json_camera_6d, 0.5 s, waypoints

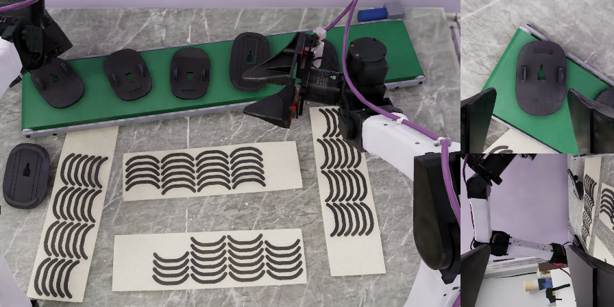R 36 -106 777, -97 -19 17, 4 53 85, 85. L -369 -176 862, -44 -18 88, 75 -61 25, 79. Camera 863, 2 -39 -92
{"right": {"position": [0.036, -0.106, 0.777], "rotation": [0.253, -0.824, 0.508, 0.038, 0.533, 0.845], "gripper": 0.085}, "left": {"position": [-0.369, -0.176, 0.862], "rotation": [-0.493, -0.768, -0.410, 0.748, -0.614, 0.252], "gripper": 0.079}}

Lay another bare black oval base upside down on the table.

{"right": {"position": [0.036, -0.106, 0.777], "rotation": [0.253, -0.824, 0.508, 0.038, 0.533, 0.846], "gripper": 0.086}, "left": {"position": [-0.368, -0.172, 0.884], "rotation": [-0.450, -0.794, -0.409, 0.764, -0.579, 0.284], "gripper": 0.079}}
